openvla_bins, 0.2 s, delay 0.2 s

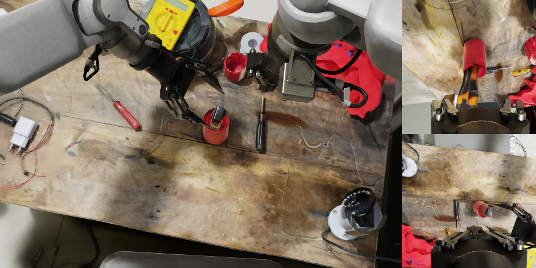R 101 -71 875, -10 26 96, -99 -12 -8, 0. L 24 -50 1031, 66 50 57, 40 -87 30, 73. Camera 1116, 0 -29 -96

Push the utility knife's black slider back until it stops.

128 128 128 128 128 128 0 116 119 116 128 128 128 214
